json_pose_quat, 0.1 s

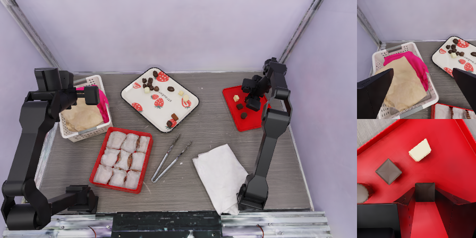R 478 -400 19, 8 24 -97, 94 -34 -1, 23. L 353 309 284, 76 2 -65, 0 -100 -3, 86. Camera -115 -48 920, 48 0 -88, -1 -100 0
{"right": {"position": [0.478, -0.400, 0.019], "rotation": [0.075, -0.812, -0.569, -0.103], "gripper": 0.023}, "left": {"position": [0.353, 0.309, 0.284], "rotation": [0.012, -0.909, 0.006, -0.417], "gripper": 0.086}}

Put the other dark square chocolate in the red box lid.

{"right": {"rotation": [0.075, -0.812, -0.570, -0.103], "gripper": 0.017}, "left": {"rotation": [0.011, -0.909, 0.006, -0.417]}}
